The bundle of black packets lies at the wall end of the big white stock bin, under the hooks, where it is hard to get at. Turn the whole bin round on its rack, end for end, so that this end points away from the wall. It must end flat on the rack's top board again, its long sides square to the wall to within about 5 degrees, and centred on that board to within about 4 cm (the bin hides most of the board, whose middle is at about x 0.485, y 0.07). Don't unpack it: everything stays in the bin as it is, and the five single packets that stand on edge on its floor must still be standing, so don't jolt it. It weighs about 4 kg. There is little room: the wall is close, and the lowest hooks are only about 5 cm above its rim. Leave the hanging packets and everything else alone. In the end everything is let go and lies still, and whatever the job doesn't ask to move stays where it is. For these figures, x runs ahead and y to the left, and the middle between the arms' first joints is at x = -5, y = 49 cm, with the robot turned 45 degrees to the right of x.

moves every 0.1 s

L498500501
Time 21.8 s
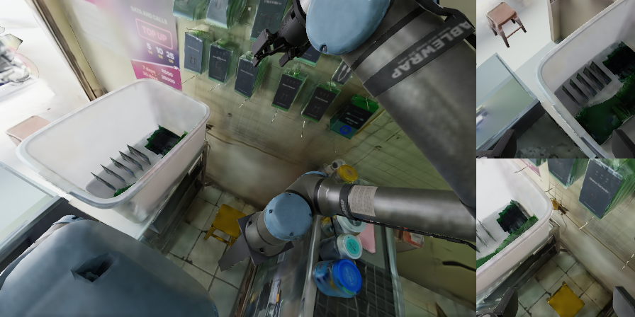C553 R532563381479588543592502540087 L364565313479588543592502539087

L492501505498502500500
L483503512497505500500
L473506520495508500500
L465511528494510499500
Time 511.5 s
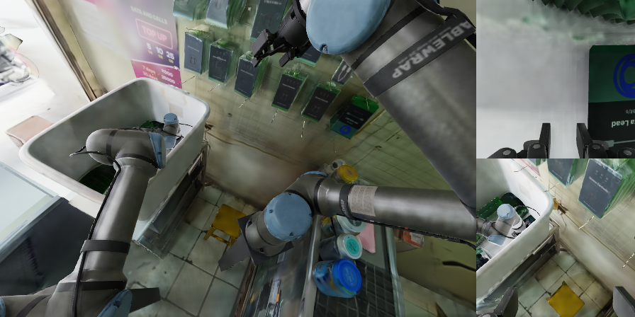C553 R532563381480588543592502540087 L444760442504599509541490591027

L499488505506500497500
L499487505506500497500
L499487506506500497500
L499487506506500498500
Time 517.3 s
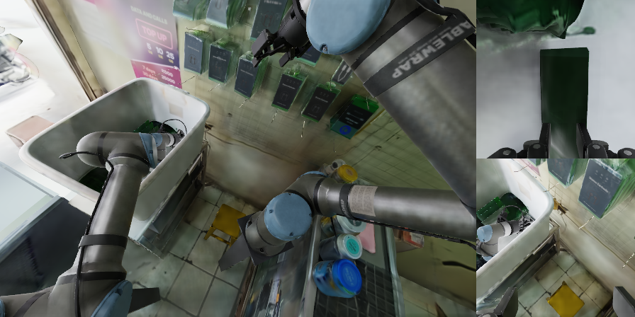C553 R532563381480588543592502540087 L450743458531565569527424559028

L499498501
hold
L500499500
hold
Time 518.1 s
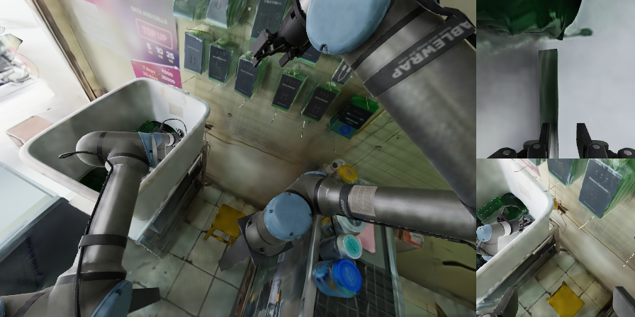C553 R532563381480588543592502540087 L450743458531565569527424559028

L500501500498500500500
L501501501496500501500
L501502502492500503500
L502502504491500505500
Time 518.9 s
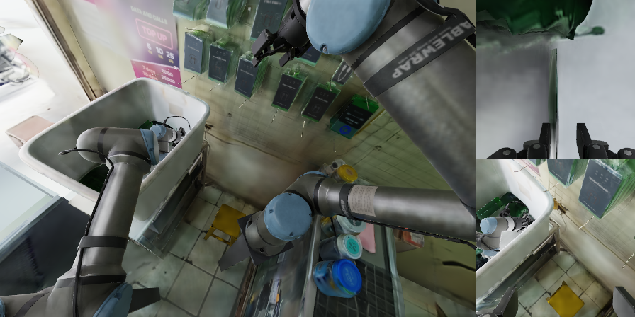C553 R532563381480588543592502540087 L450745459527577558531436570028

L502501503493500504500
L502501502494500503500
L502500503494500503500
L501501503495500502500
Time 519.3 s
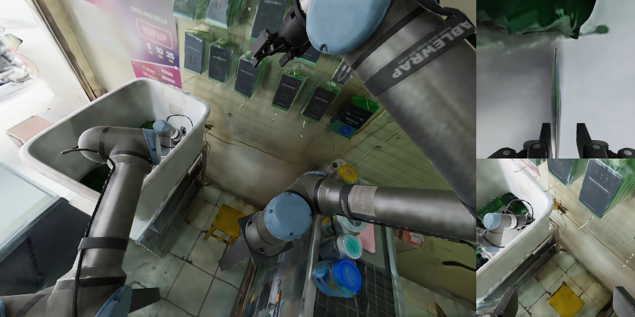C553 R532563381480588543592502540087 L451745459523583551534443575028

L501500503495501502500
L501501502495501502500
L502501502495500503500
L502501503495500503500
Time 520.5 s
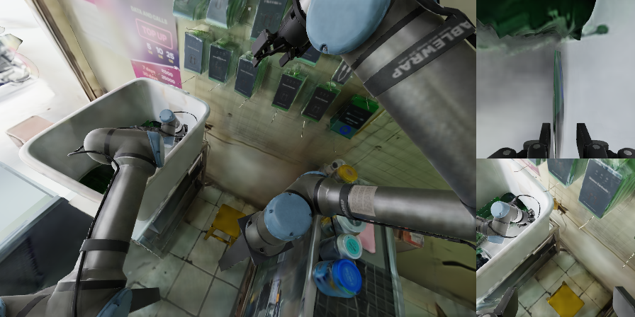C553 R532563381480588543592502540087 L451746461517591537537459583027

L502504499499500500490
L502504498499500500491
L501503499
L501502499
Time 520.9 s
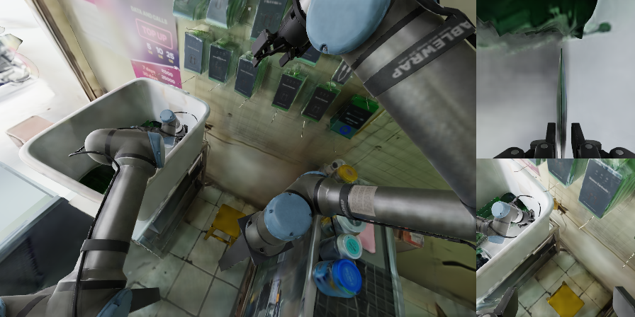C553 R532563381480588543592502540087 L451747461517591537537460583018

hold
hold
hold
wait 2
L500499500500500500482
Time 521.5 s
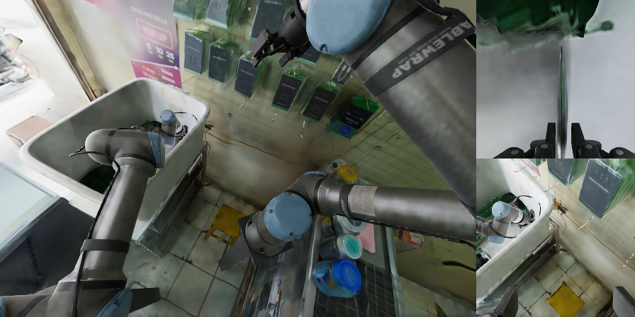C553 R532563381480588543592502540087 L452747461517592536537460584017

L500499500500500500482
L500499500500500500483
L500499501500500500492
L500499501500500500492
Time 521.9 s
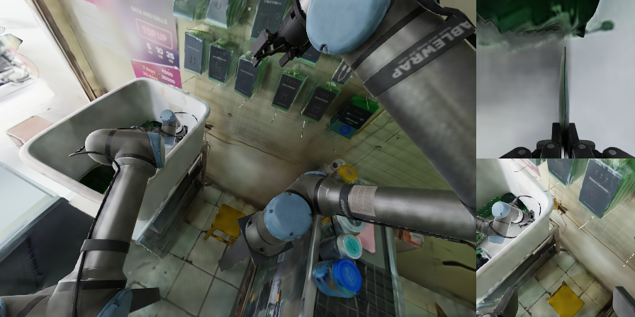C553 R532563381480588543592502540087 L452747461517592536537460584009

L500499501500500500492
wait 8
L499499499
L499498498
L497493494499500501492
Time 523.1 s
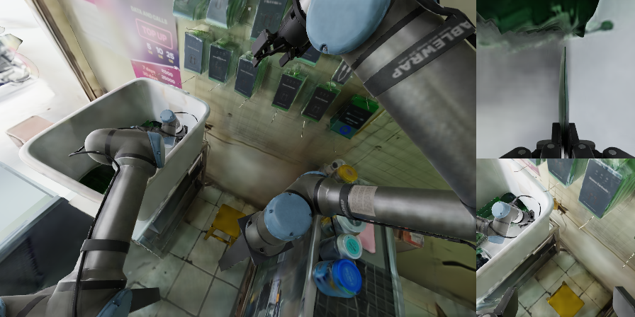C553 R532563381480588543592502540087 L451746461517592536538460584009

L495489492
L494487490498500501492
L494490489498500501492
L493491487497500501492
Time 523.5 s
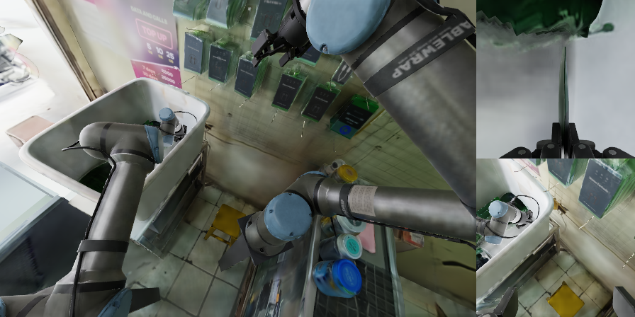C553 R532563381480588543592502540087 L450743457516593534538463584009

L492492486497500501492
L491492487497500501492
L491493486
L493494489498500501492
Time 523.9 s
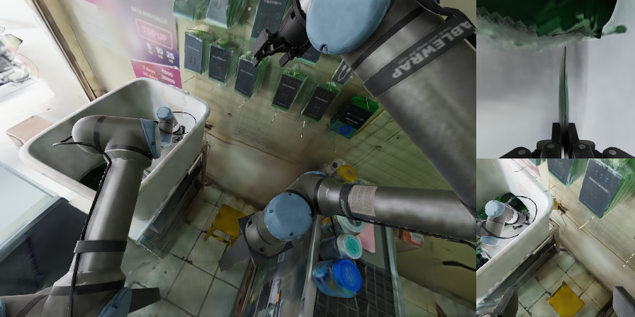C553 R532563381480588543592502540087 L448740452515594531539466586009

L493495489
L493496488498500501492
L492496485497500502492
L492495486497500502492
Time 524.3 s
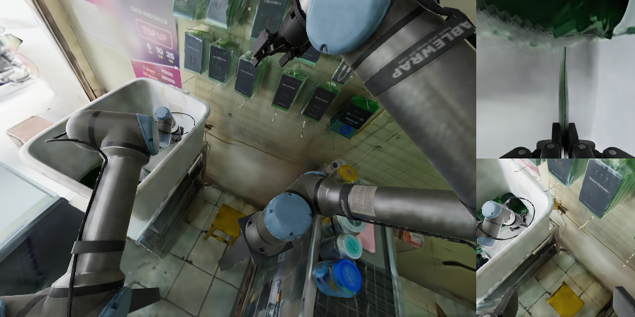C553 R532563381480588543592502540087 L446739447513595528539469586009

L492495485
L492495485498500501492
L491495486
L491497486497500501492
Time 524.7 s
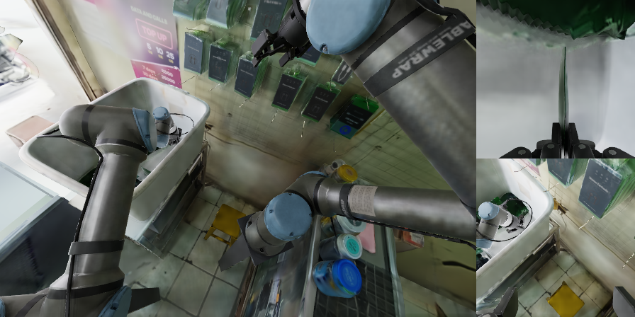C553 R532563381480588543592502540087 L443738442512596526540471587009

L491498485
L492497485497500501492
L492497484497500501492
L492497485497500502492
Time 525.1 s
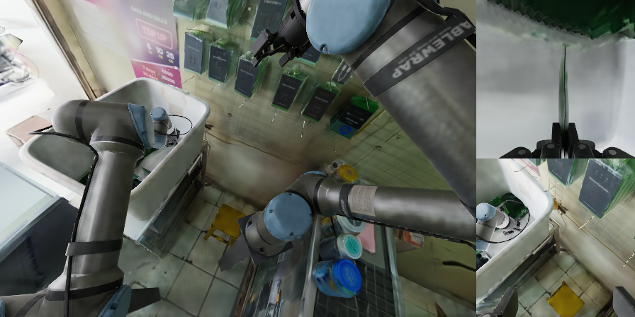C553 R532563381480588543592502540087 L441737437511597523540475588009

L491498485
L492498485498500501492
L492497485498500501492
L492497485497500501492
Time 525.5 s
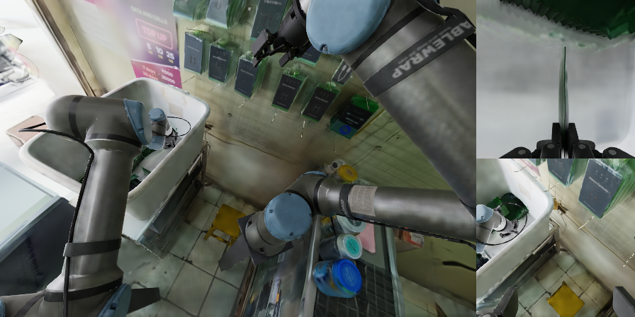C553 R532563381480588543592502540087 L439737431509597520541478589009

L491498484497500501492
L491498485
L492499484498500501492
L492499485498500502492
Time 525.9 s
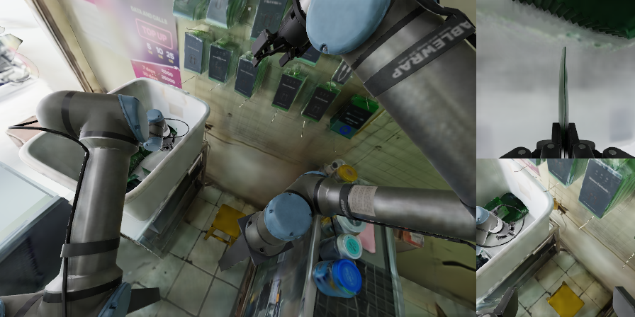C553 R532563381480588543592502540087 L436736426508598517541481589009

L492499485497500502492
L491499485497499501492
L491499484497499501492
L492499484
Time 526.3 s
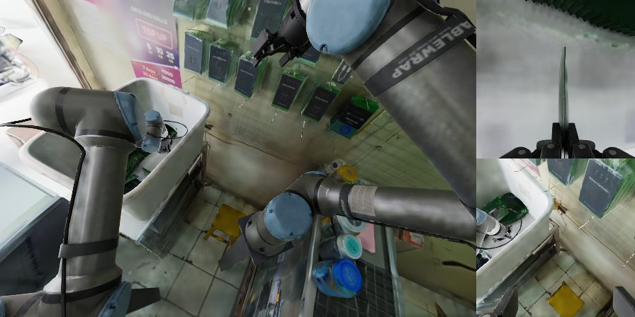C553 R532563381480588543592502540087 L434736420507599514541485590009

L492499485498500501492
L492500485498500501492
L491500485497500501492
L492500484497500501492
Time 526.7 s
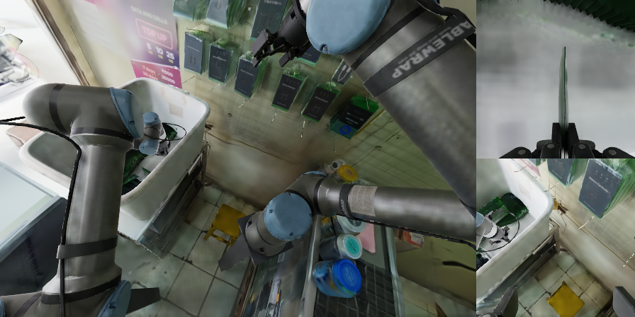C553 R532563381480588543592502540087 L431736415505599511541488590009

L492500484
L492500484498500501492
L492501485498500501492
L492501485497500502492
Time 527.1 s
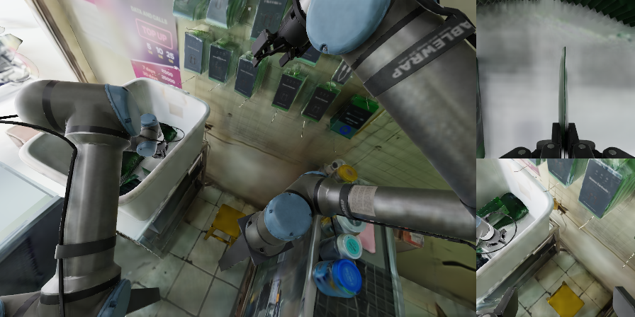C553 R532563381480588543592502540087 L429737410504600509541490591009

L492503484497500501492
L492502484497500501492
L492502485
L493501486498500501492
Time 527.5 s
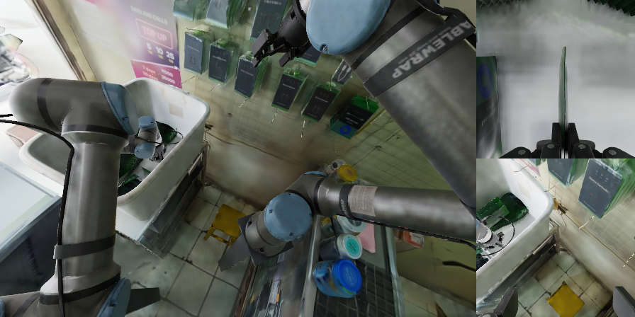C553 R532563381480588543592502540087 L427738404503600505542494591009

L493503488498500501492
L494504489
L495504490498500501492
L495504491
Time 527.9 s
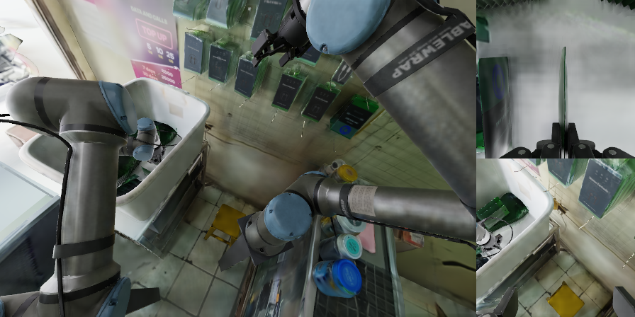C553 R532563381480588543592502540087 L425739401502600504542496591009

L496504492498500501492
L496505491
L496505492
L497504493
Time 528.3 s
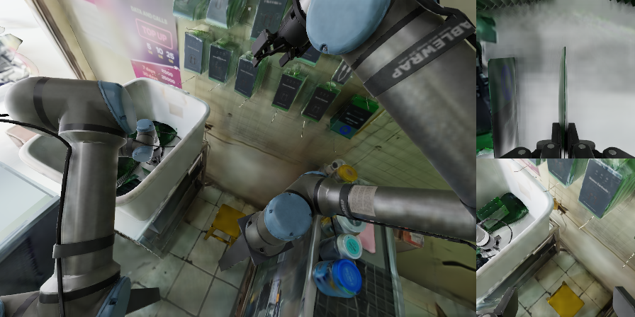C553 R532563381480588543592502540087 L424740399501600503542497591009

L498505495498500500492
L498506495
L498507496
L498506496
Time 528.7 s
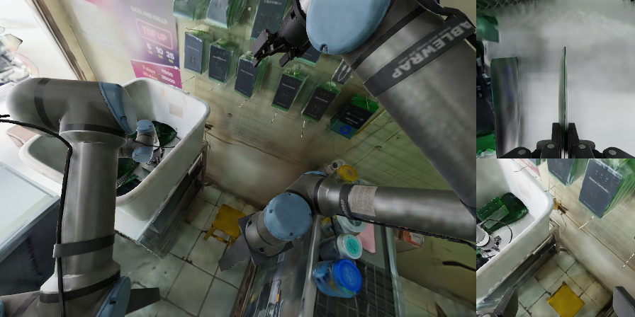C553 R532563381480588543592502540087 L424741398501600501542498591009

L498506496499500501492
L498505497
L499505496
L500503497
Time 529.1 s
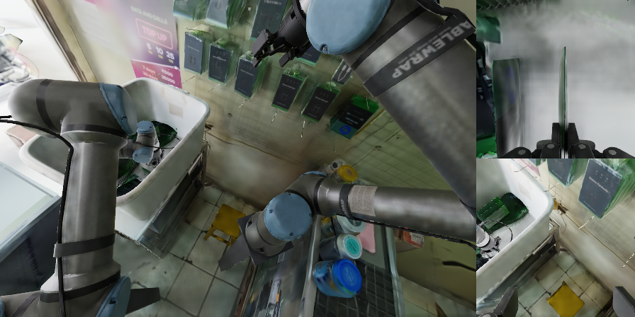C553 R532563381480588543592502540087 L423742397500600501542499591009

L500503497
L500504497
L500505497
L500505498
L500505498
L500505499
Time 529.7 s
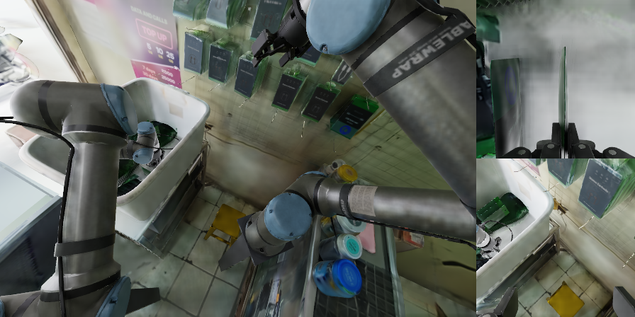C553 R532563381480588543592502540087 L423744397500600501542499591009

L500505498
L500504498
L500504498
L500504498
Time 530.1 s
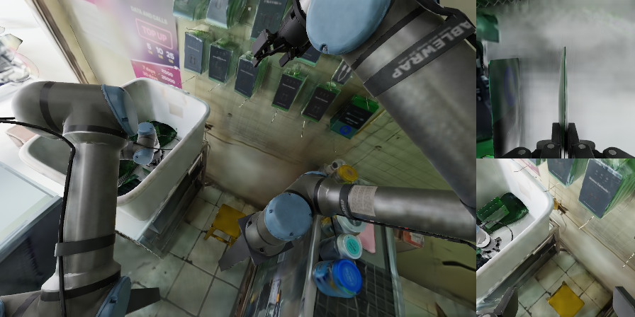C553 R532563381480588543592502540087 L423745397500600501542499591009

L500504498
L500502499
L500502499
L500502499
L500502498
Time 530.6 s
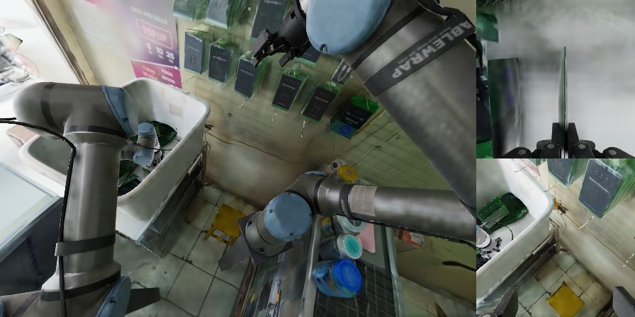C553 R532563381480588543592502540087 L423745397500600501542499591009

hold
L500500499499500500514
hold
hold
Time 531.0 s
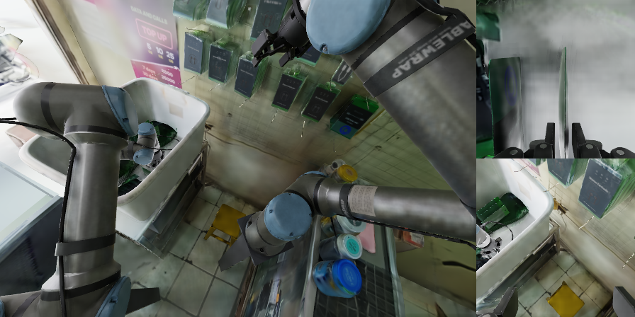C553 R532563381480588543592502540087 L423745396500600500542500591020

L500500501500500500494
L500500501500500500490
L500500500500500500491
hold
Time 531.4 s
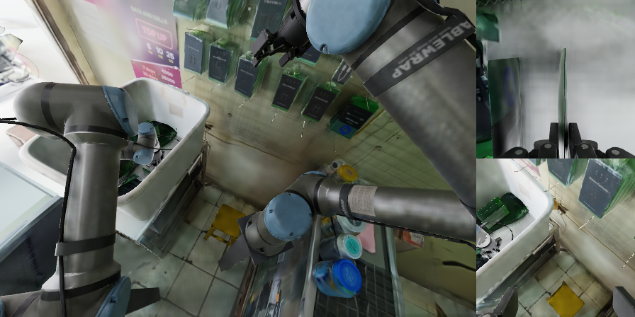C553 R532563381480588543592502540087 L423745397500600500542500591012

hold
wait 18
L500500500500500500513
L500500500500500500513
L500500500500500500513
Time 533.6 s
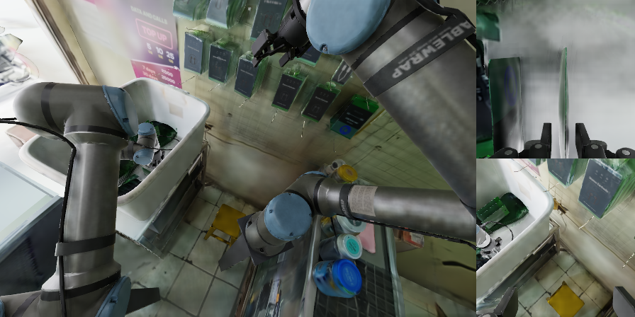C553 R532563381480588543592502540087 L423746397500600500542500591025

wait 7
L500499500
L500498500
L500494501
L500490501
L500486501
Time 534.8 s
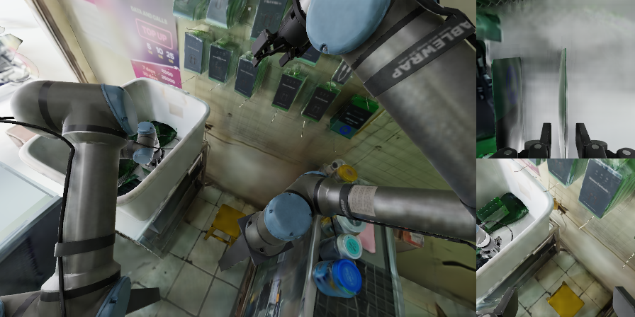C553 R532563381480588543592502540087 L423743397500600500542500591026

L500484500
L500483500
L499484498
L498485495
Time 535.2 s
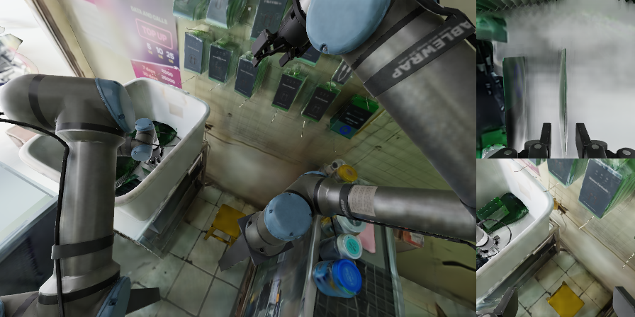C553 R532563381480588543592502540087 L423738396500600500542500591026

L498485493
L497487494
L496490492
L495493490
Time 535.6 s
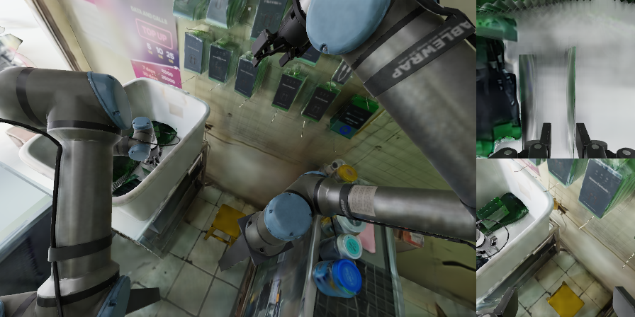C553 R532563381480588543592502540087 L422734393500600499542500591026

L495494488
L496495490
L496496491500501500500
L496496492
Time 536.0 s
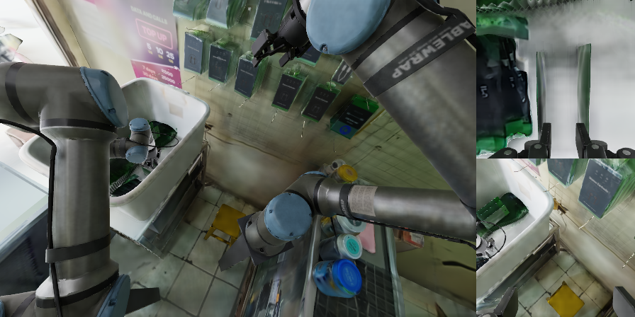C553 R532563381480588543592502540087 L421732389500600499543500590026

L496496493
L497499494
L497501495
L497503495
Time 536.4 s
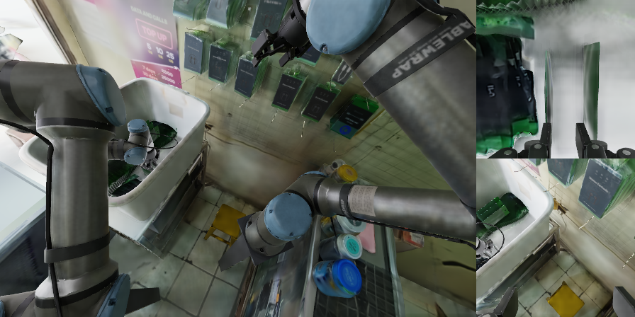C553 R532563381480588543592502540087 L420732387500600499543500590026

L497503495
L497503496
L498503495
L498504495
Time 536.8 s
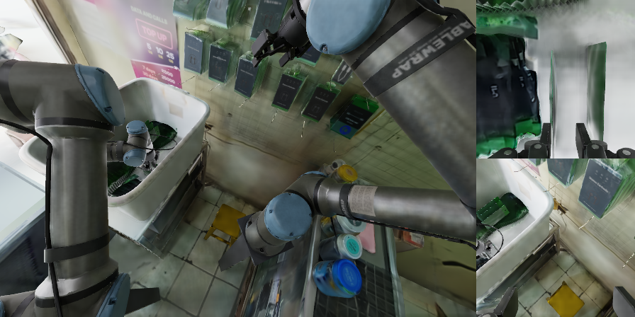C553 R532563381480588543592502540087 L420733385500600500543500590026

L498504495
L498503497
L498503496
L499503497
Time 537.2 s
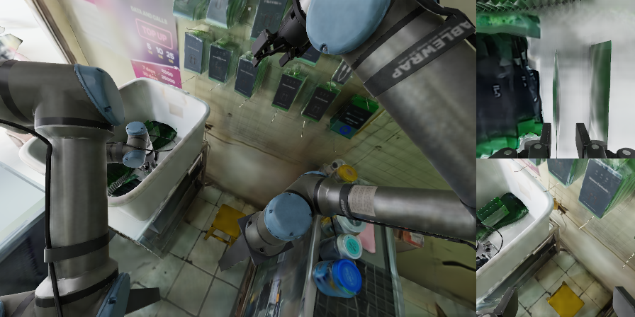C553 R532563381480588543592502540087 L420733384500600500543500590026

L498503496
L499503497
L498503496
L499503497
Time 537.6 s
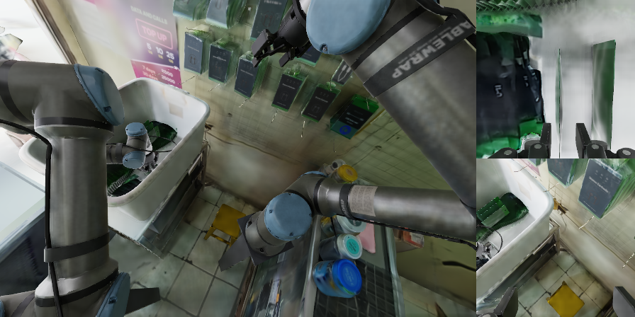C553 R532563381480588543592502540087 L419734383500600500543500590026

L499504498
L499504499
L499505499500501500500
L499504499
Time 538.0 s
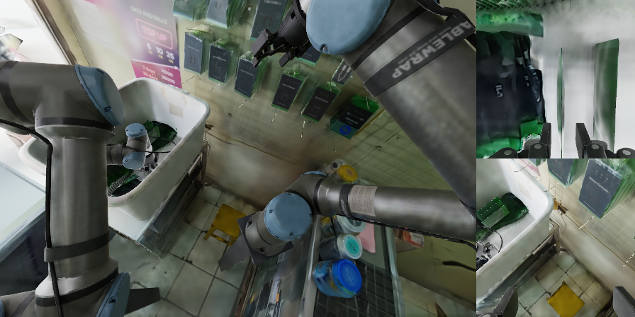C553 R532563381480588543592502540087 L419734383500600500543500590026

L499504499
L499503499
L499503499
L499502499
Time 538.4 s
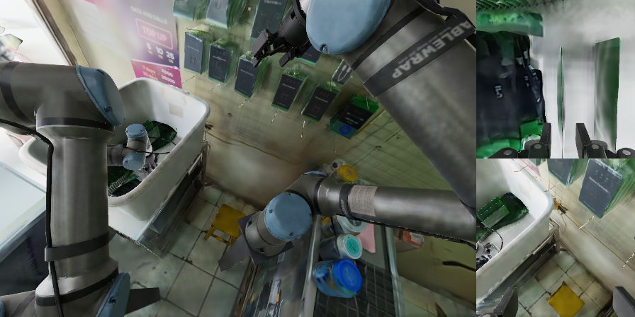C553 R532563381480588543592502540087 L419735383500600500544500590026

L499502500
hold
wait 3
L500503500
L500506500
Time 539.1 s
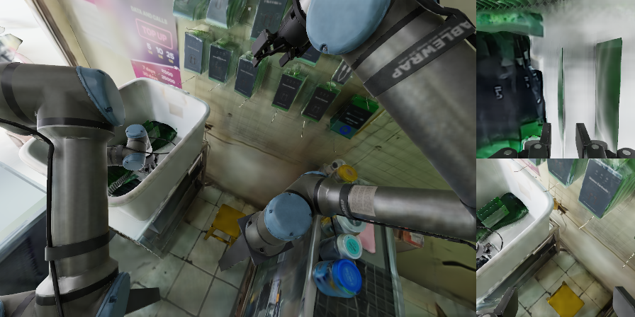C553 R532563381480588543592502540087 L419736383500600500544500590026

L500508500
L500508500
L500508500
L499507500
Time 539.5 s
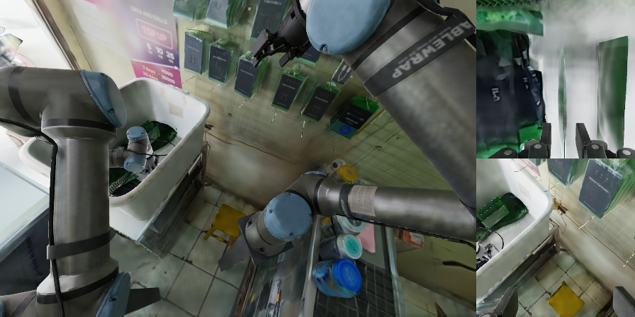C553 R532563381480588543592502540087 L419739382500600500544500590026

L499507501
L500506500
L500506500
L500505500
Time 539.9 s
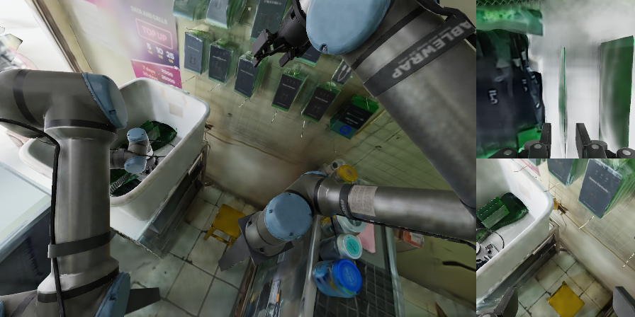C553 R532563381480588543592502540087 L419741382500600500544500590026

L500504500
L500504501
L500503500
L500503501
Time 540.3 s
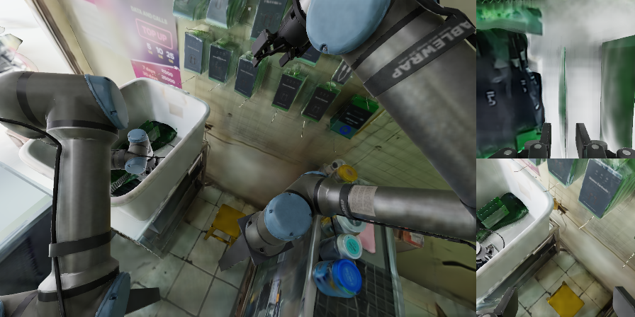C553 R532563381480588543592502540087 L419743382500600500544500590026

L500502500
L500503500
L500503500
L500503500
